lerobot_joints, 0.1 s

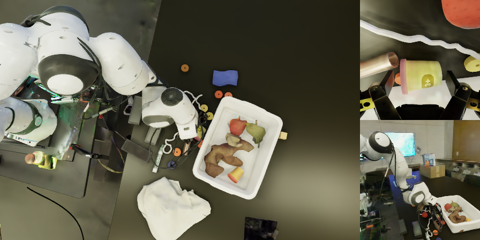R joints 36 57 -22 -115 9 184 43, 628 86 25, 36 -18 -91, 46 89 1, 83. Camera 568 -47 1139, -3 15 -99, 98 18 0
{"j1.pos": 35.6, "j2.pos": 56.9, "j3.pos": -22.2, "j4.pos": -114.5, "j5.pos": 9.5, "j6.pos": 184.5, "j7.pos": 43.2, "grip.pos": 94}

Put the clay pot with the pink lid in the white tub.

{"j1.pos": 35.7, "j2.pos": 56.9, "j3.pos": -22.2, "j4.pos": -114.5, "j5.pos": 9.5, "j6.pos": 184.4, "j7.pos": 43.3, "grip.pos": 89}
